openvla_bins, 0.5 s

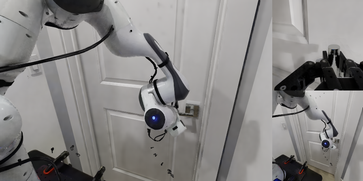R 210 121 788, 44 9 89, 15 -99 3, 20. Camera 690, -3 -92 -39

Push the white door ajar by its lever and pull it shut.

130 126 130 130 127 129 152
